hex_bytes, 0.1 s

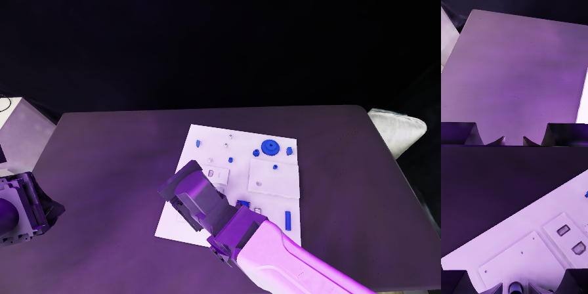R -61 512 120, -48 75 45, 68 0 73, 33. L -323 372 80, -15 75 64, 97 0 23, 24. Camera 554, 0 85 52, 100 0 0

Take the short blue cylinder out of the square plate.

800800800807811807FFF800800800800800800AB3
